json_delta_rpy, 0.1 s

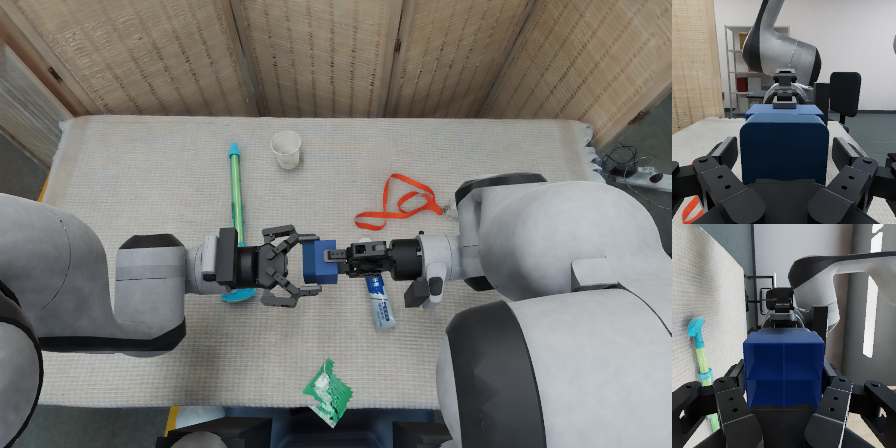R 362 5 192, -7 100 0, 1 0 100, 60. L 359 32 192, 8 -100 -1, -100 -8 0, 85. Camera 154 -5 846, 40 1 -92, 2 -100 0

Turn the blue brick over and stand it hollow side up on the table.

{"right": {"grip": 0.23}, "left": {"position": {"x": -0.6, "y": 10.3, "z": 0.3}}}
